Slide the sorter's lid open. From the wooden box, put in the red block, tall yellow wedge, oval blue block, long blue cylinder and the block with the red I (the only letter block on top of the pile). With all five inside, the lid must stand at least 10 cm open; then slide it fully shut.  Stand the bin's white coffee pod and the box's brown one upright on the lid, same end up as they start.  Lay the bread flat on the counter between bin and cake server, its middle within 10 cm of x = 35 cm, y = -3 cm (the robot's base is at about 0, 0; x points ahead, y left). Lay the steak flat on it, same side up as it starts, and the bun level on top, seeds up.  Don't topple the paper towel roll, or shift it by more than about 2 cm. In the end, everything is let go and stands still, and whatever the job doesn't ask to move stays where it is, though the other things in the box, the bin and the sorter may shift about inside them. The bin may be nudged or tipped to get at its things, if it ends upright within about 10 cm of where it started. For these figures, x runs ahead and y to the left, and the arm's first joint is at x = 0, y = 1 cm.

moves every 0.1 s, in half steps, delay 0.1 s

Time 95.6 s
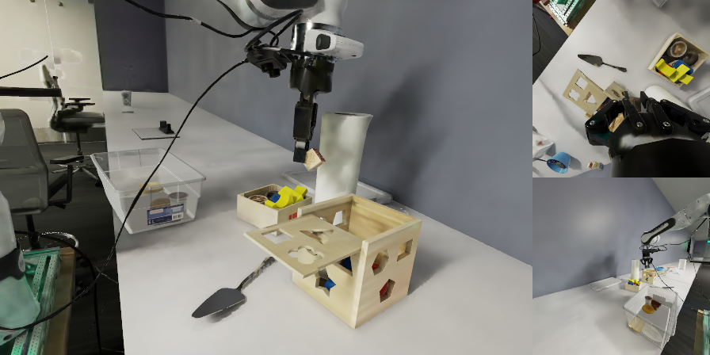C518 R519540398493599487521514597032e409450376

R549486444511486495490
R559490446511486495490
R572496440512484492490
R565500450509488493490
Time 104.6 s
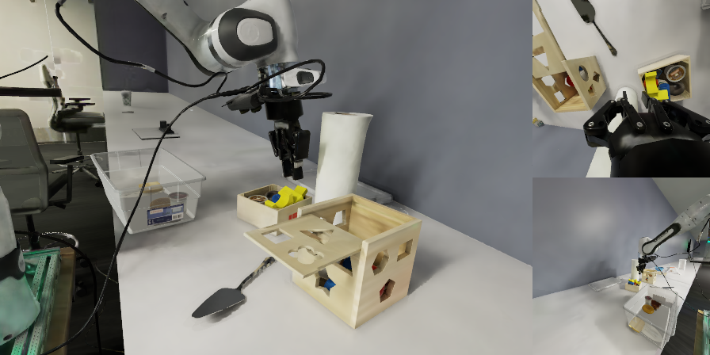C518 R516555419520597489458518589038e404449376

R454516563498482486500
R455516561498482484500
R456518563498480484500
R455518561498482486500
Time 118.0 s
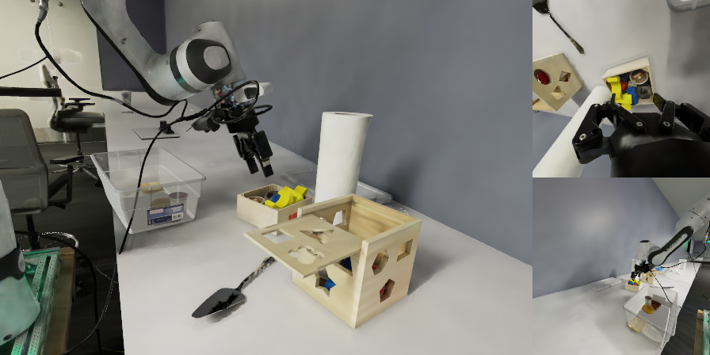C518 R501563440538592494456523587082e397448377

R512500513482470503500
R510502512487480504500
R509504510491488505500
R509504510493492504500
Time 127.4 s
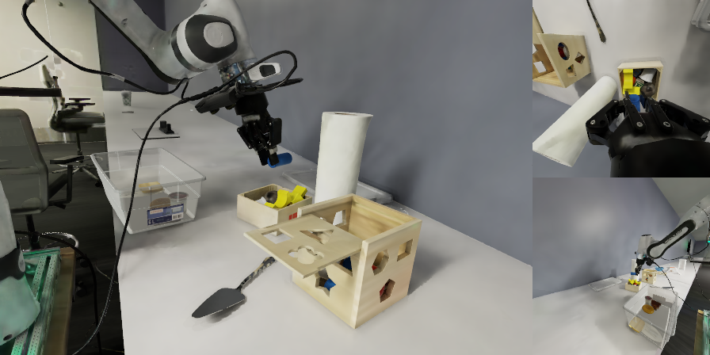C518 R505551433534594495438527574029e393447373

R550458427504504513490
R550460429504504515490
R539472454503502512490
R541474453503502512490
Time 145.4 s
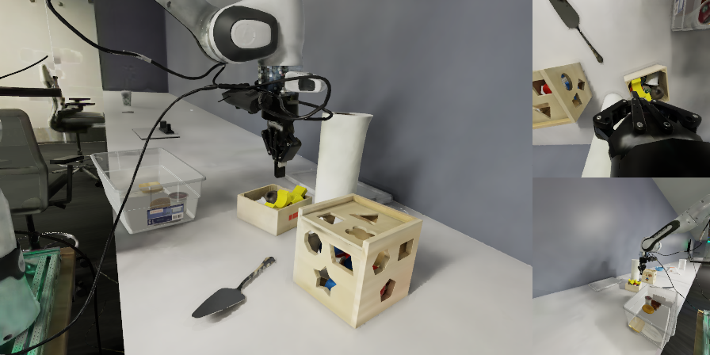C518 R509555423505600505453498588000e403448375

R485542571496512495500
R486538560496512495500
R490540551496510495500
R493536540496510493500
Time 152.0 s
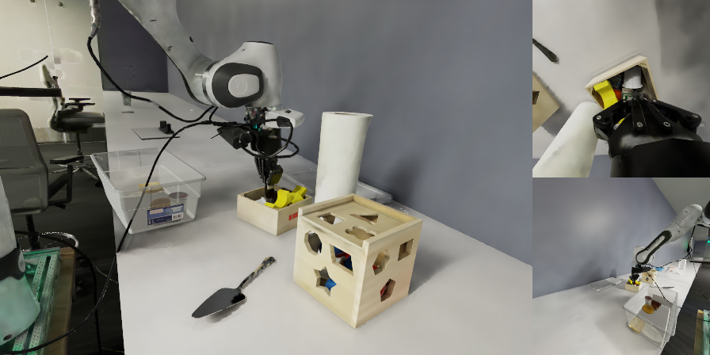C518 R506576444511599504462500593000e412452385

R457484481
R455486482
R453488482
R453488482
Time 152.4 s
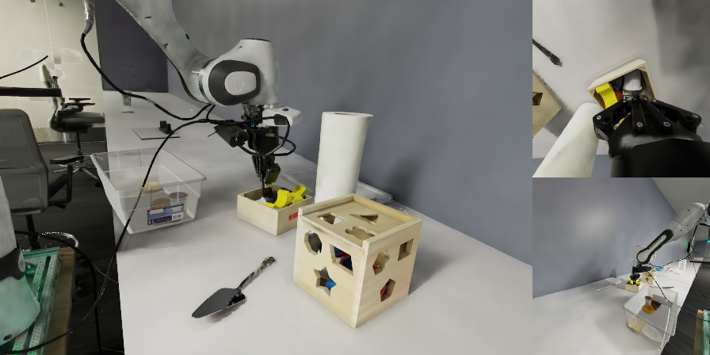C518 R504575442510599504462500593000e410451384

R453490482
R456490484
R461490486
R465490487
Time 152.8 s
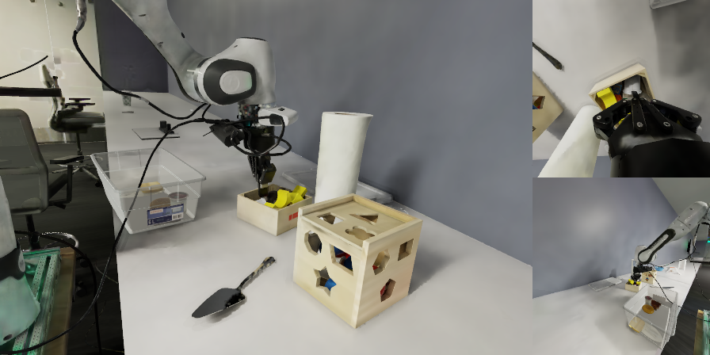C518 R501574441510599504462500593000e408451383

R468490490
R471490492
R473492491
R473492491
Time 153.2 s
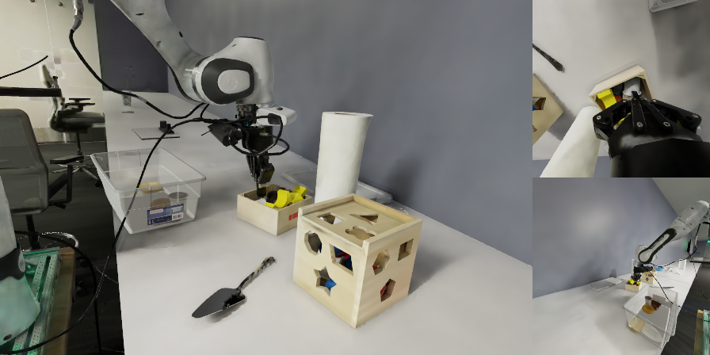C518 R500574441510599504462500593000e407450382

R477492492
R483492492
R490494495
R497498497
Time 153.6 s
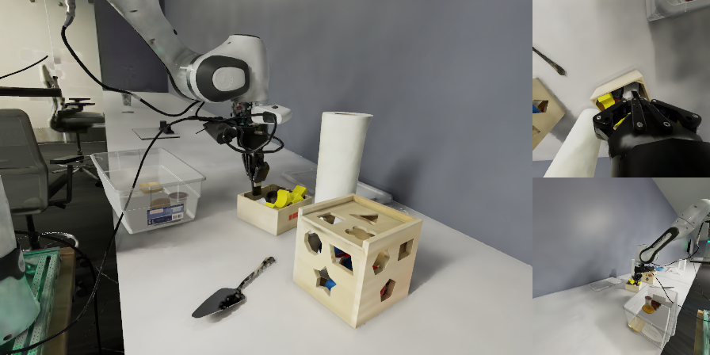C518 R498573440509599504462500593000e406450381

hold
R502504501
R505504503
R505504503
R505504503
R505504503
R505504503
R505504503
R505504503
R505502503
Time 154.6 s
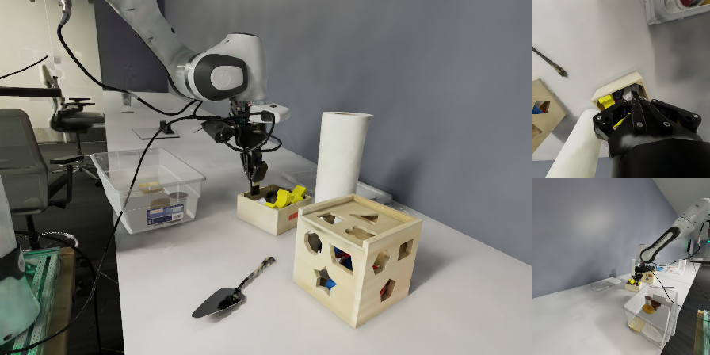C518 R496573439509600503462500593000e405449380

R505500503
R505500503
R505498503
R505498503
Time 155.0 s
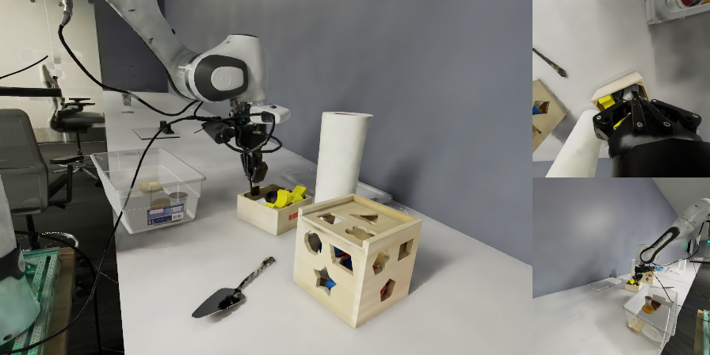C518 R497573440509600503462500593000e405449380

R502500501
R502500501
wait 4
R514500506
R531500512
R545500518
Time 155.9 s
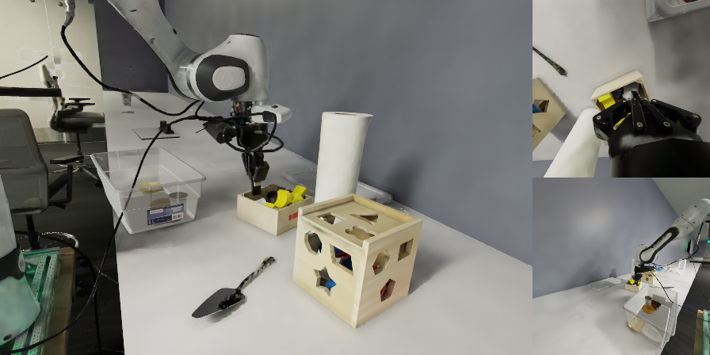C518 R498573440509599504462500593000e406450381

R556502519
R546508514
R533512507
R518518499
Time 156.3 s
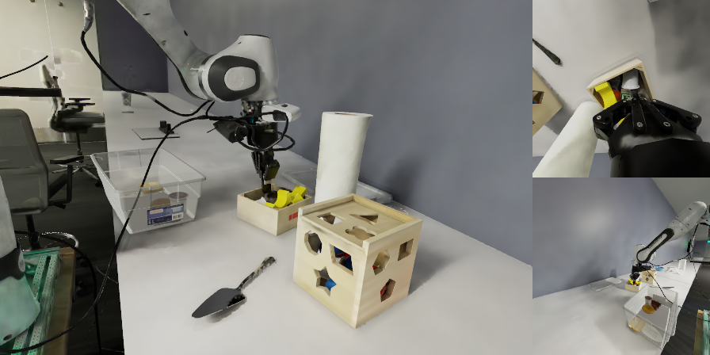C518 R504573444511599504463500593000e410451384

R509522495
R504524493
R502526493
R503524495
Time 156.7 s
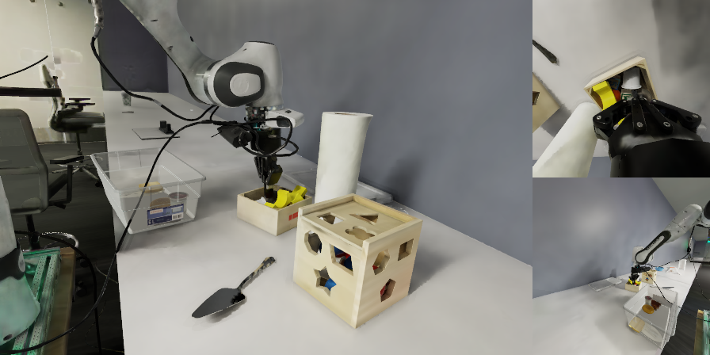C518 R505576444509600503463501593000e413453386

R505520494
R500514494
R496508493
R493502491
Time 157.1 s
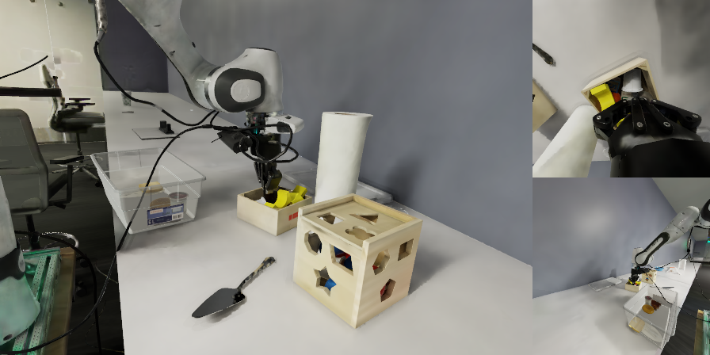C518 R505579444509600502463501593000e414453387

R491500490
R488496489
R488492489
R486486487
R484484488
R482480487
R479478485
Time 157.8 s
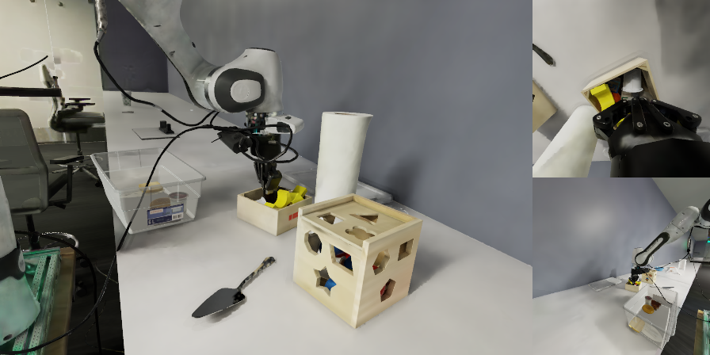C518 R505579444509600502463501593000e414453387

R475478484
R472478483
R474480482
R477484484
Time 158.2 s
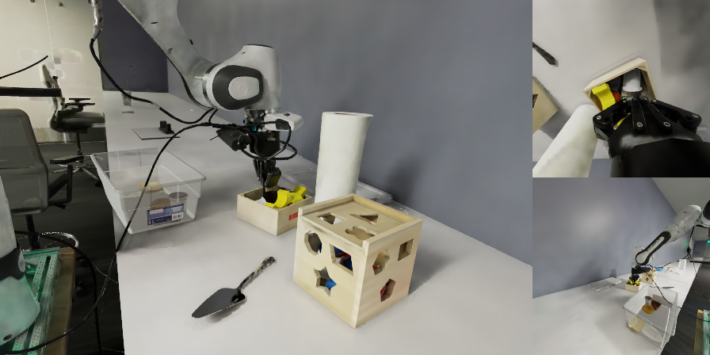C518 R504577444509600503463501593000e413453386

R477488486
R479490485
R479492485
R479492485
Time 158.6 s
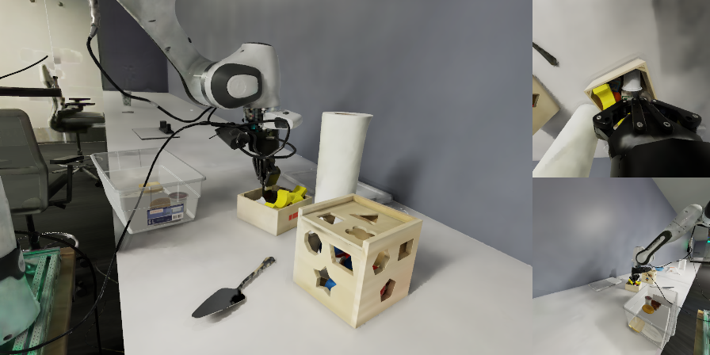C518 R504576443510599503463501593000e412452385

R482492487
R485494490
R490498493
R494500495
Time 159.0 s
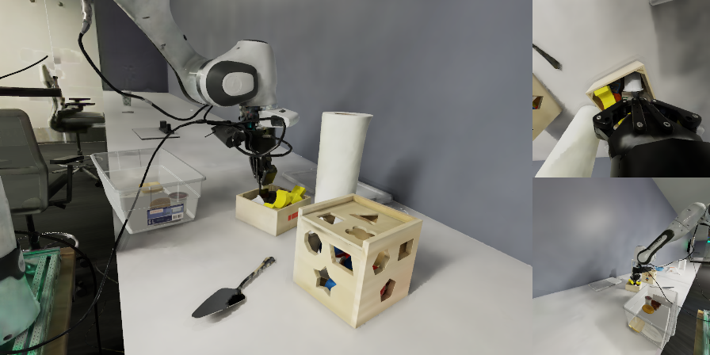C518 R502575442510599503463500593000e410451384

hold
R502504501
R504504501
R504504501
R504504501
R504504501
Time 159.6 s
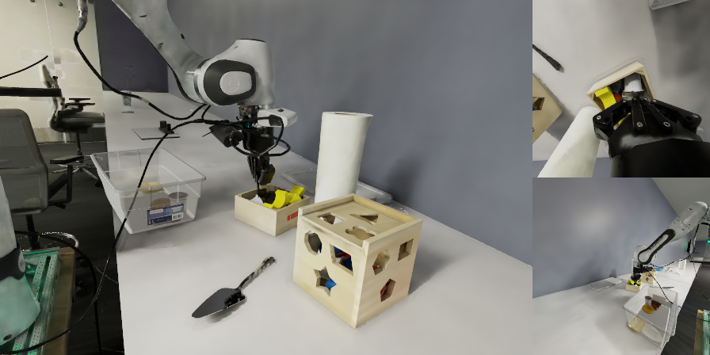C518 R501575441510599503463500593000e409451383

R504504501
R504504501
R505504503
R503504503
R503502503
R504502505
R504500505
R503500503
R503500503
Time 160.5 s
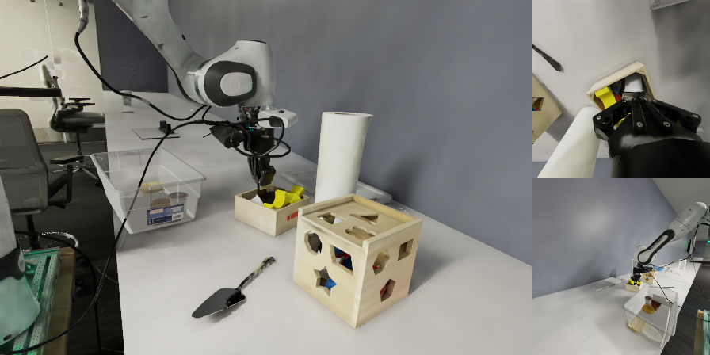C518 R501576441509600503462500593000e409451383

R503498503
R503498503
R502496501
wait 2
R496494499
R493492498
R488492495
R486490494
R481488493
R476488490
R474488489
R469488488
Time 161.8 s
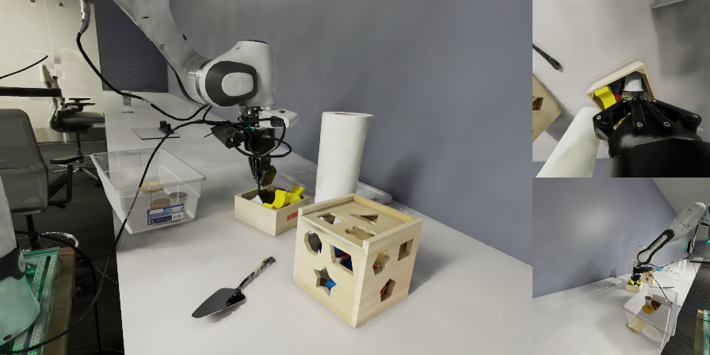C518 R501576441509600503462500593000e409451383

R467490487
R463490486
R460492484
R460494484
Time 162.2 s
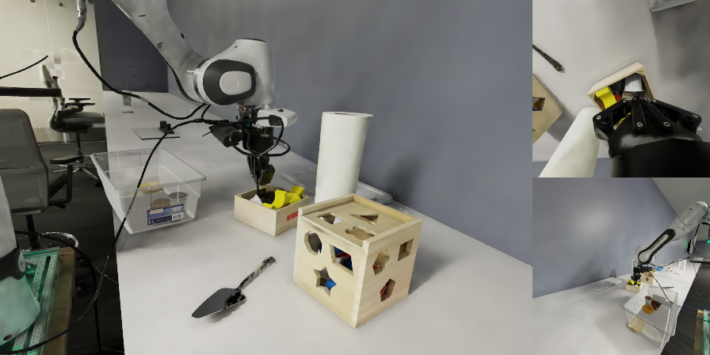C518 R500575441509600503462500593000e408451383

R463496486
R468496489
R471496492
R473498493
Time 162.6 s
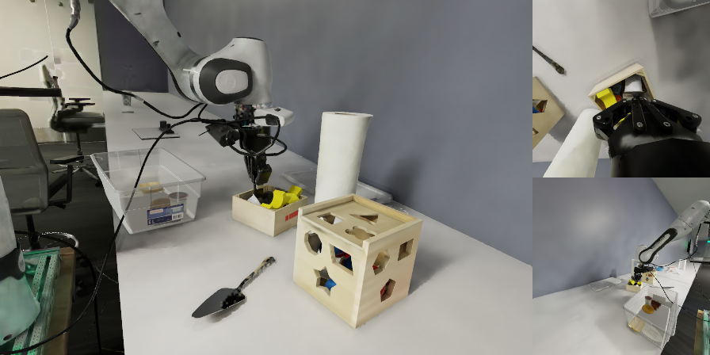C518 R499575440509600503462500593000e407450382

R475498493
R475498493
R477498494
R484498496
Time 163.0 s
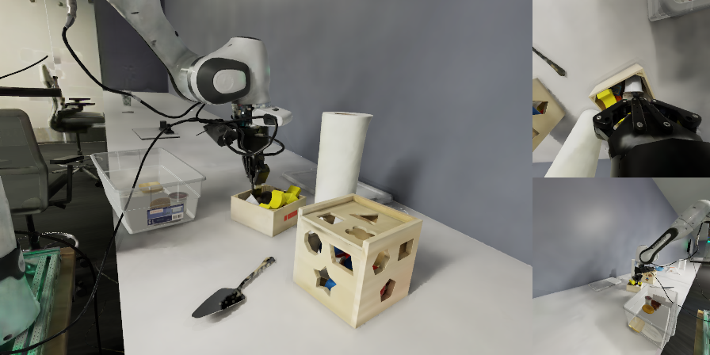C518 R497574439509600503462500593000e406450381

R491498498
hold
R505500503
R509500504
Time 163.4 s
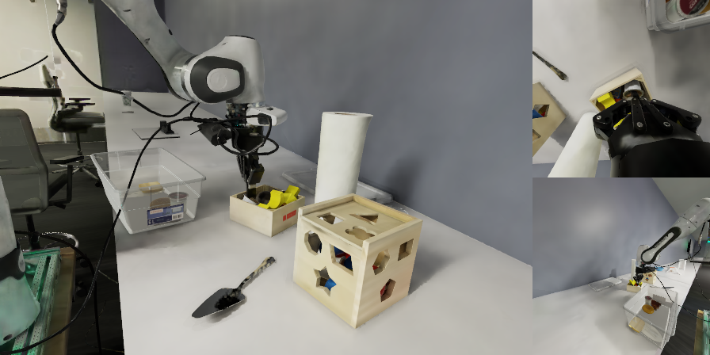C518 R494574438508600503462500592000e404449380

R512500505
R511500503
R509500504
R507500502
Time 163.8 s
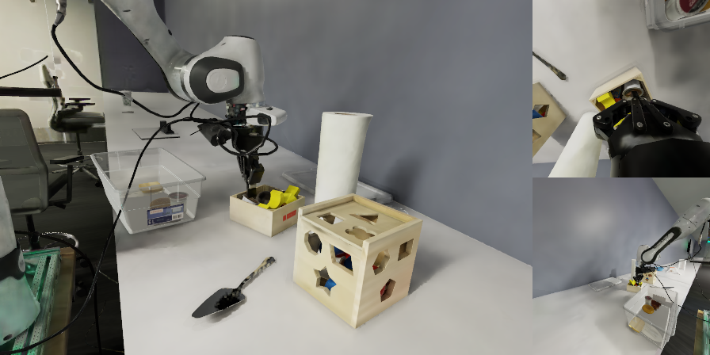C518 R495574439509600504462500593000e404449380

R507502502
R507502502
R507502502
R505502503
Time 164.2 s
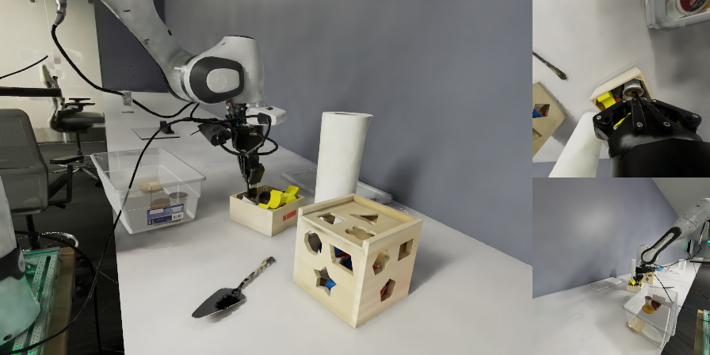C518 R495574439509599504462500593000e404449380

R505502503
R504502501
hold
hold
hold
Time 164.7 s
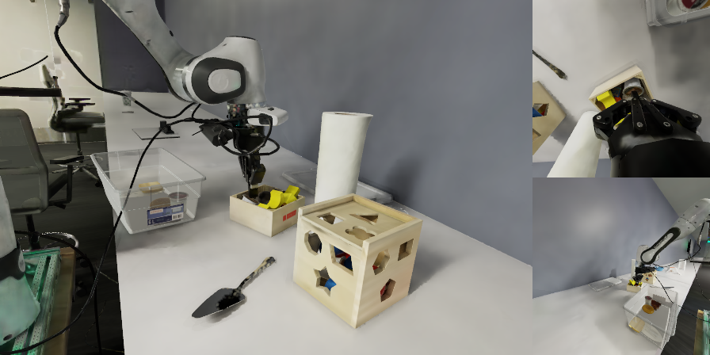C518 R496574439509599504462500593000e404449380

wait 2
R494498495
R490498495
R485498492
R480498489
R476496488
R473496485
R468492484
R466488483
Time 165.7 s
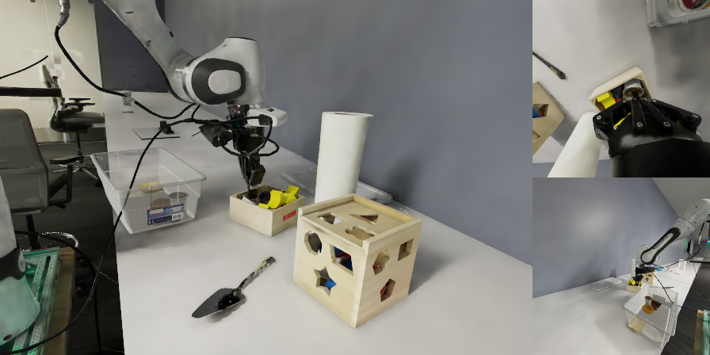C518 R495575439509600503462500593000e404449380

R468488484
R466482483
R465476479
R467480480
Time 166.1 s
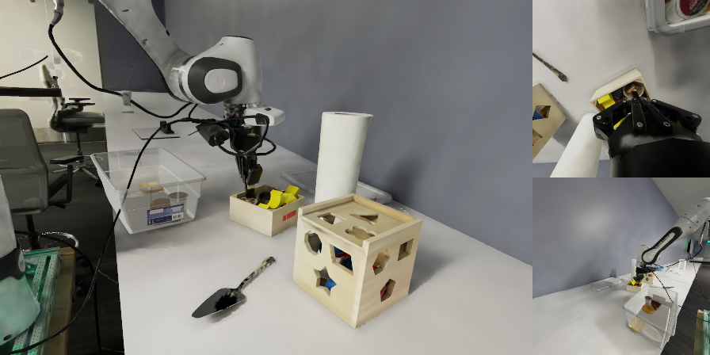C518 R494574438509600503462500593000e403449379

R470482484
R473488485
R475492486
R475494486
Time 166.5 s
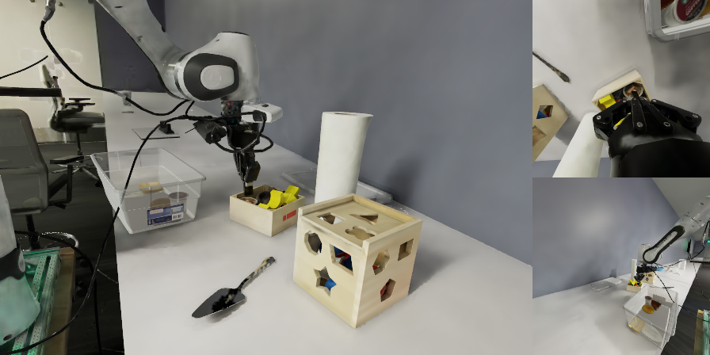C518 R493572438510599504462500593000e401448378

R475494486
R478492490
R485492492
R491494496
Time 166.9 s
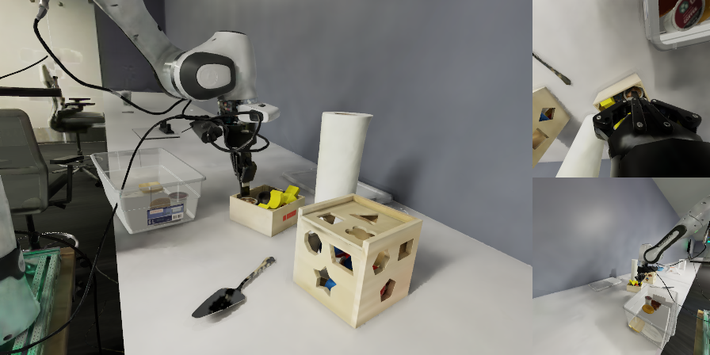C518 R490572436509600503462500593000e399448377

hold
hold
R502504501
R505504503
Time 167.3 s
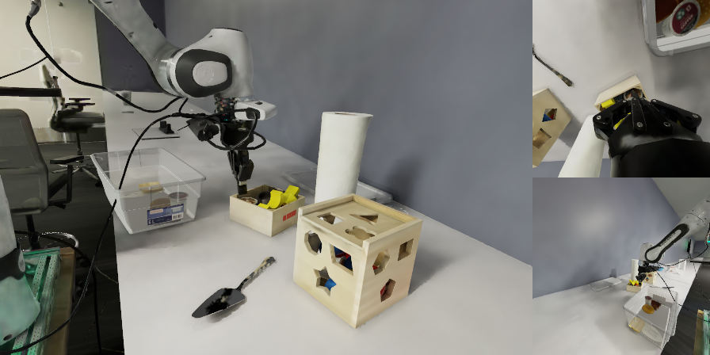C518 R489571436509600504462500593000e398447376

R505504503
R505504503
R505504503
R505504503
R505504503
R505504503
R505502503
R505500503
R506498505
R506498505
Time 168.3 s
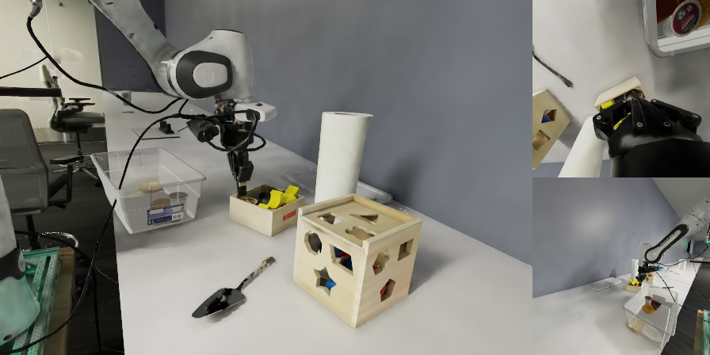C518 R489572435509600503462500593000e398448376

R505498503
hold
hold
hold
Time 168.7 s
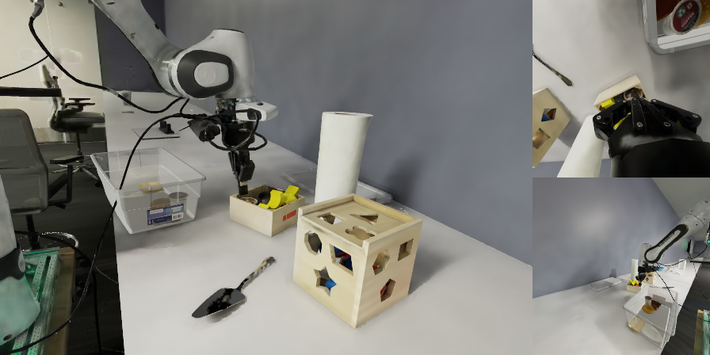C518 R490572436509600503462500593000e398448376

hold
R485500484
R470498469
R457498452
R445494439
R451494445
R462496455
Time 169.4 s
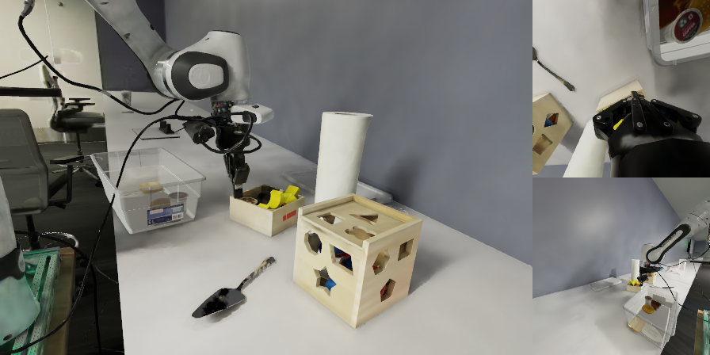C518 R486573432508600502463501593000e396447374

R474512468
R485530477
R495530483
R504524484
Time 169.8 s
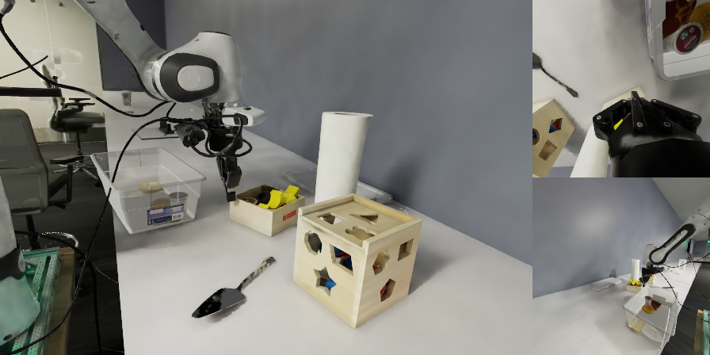C518 R483574430508600503463501593000e393447372

R514514490
R521508494
R526504497
R531502499
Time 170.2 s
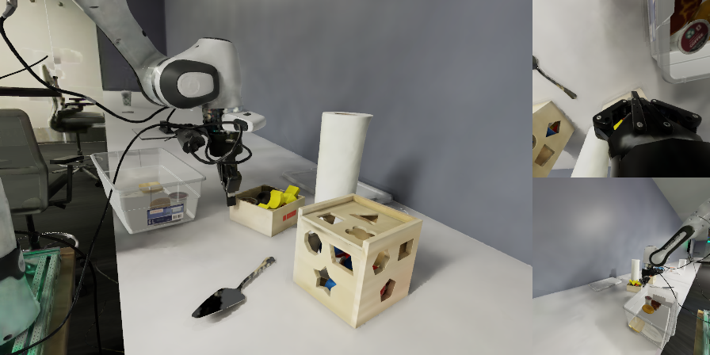C518 R483576430509600503463500593000e395447374

R534502501
R534504501
R524490497
R515476494
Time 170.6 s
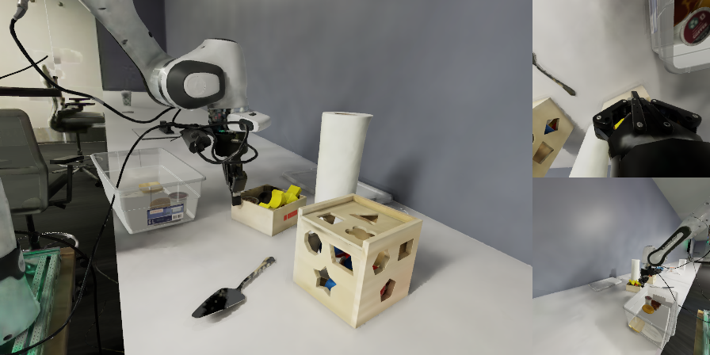C518 R486576431509600503464501593000e397447375

R510456493500498500500
R510440493499500502500
R526440503497512511500
R540446516496524522500
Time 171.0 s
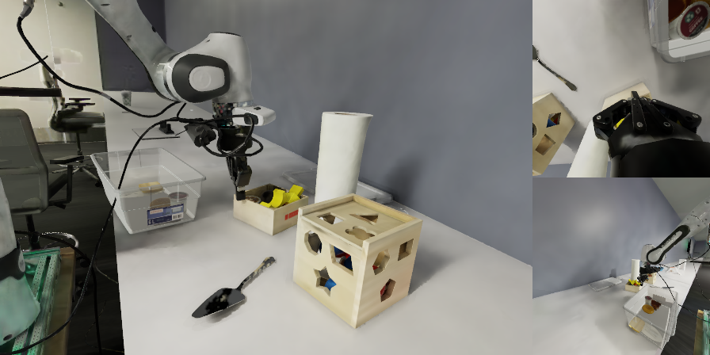C518 R489572432509600503464501593000e398447375

R548464524495532526500
R553482531496532528500
R551500531496530528500
R538508524498522523500
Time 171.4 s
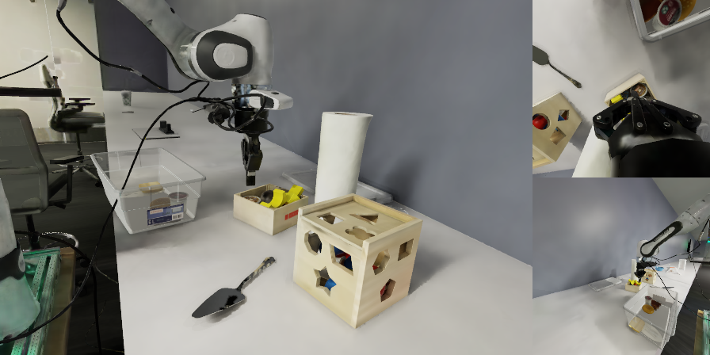C518 R495565435500600499477501597000e402449378

R533506522499518519500
R526502518501516516500
R521496515501516516500
R517492514500514515500
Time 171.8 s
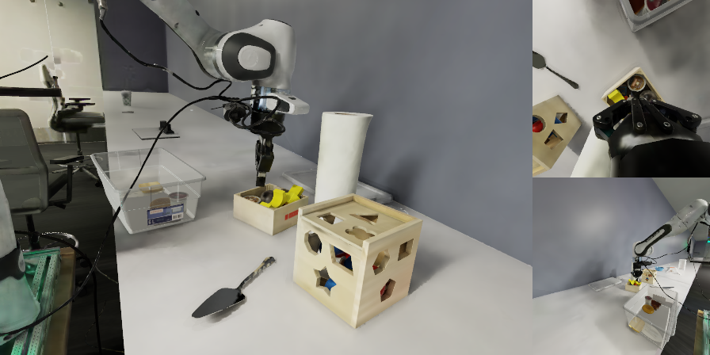C518 R500566438492600497486501599000e411451383

R517492514500514515500
R515494515502512514500
R515494515502512514500
R511496509503510512500
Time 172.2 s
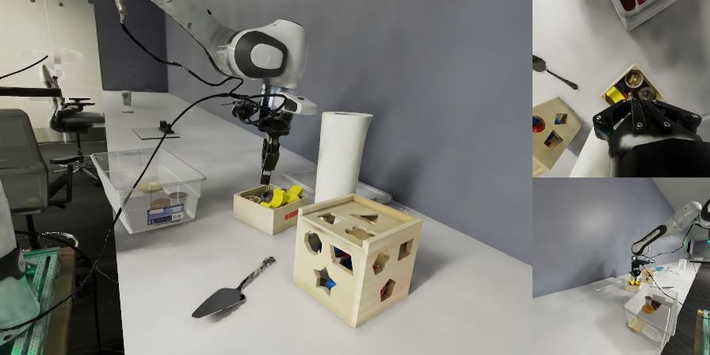C518 R502566440487599497491502600000e415453386

R506496507503508510500
R501496504502504508500
R497494503504504505500
R496494501504504505500
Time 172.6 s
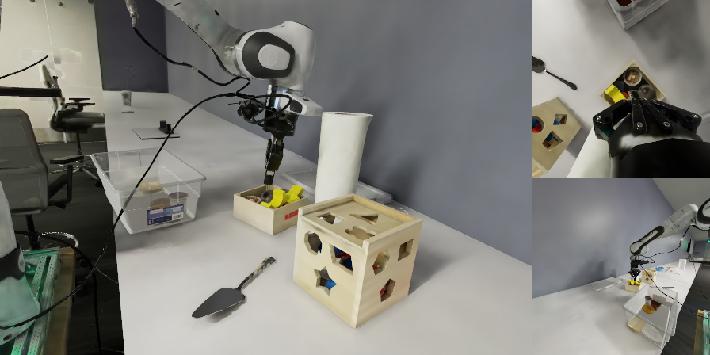C518 R504566440485599497494502600000e417455387

R494494502504502505500
R496494499
R498496501
hold
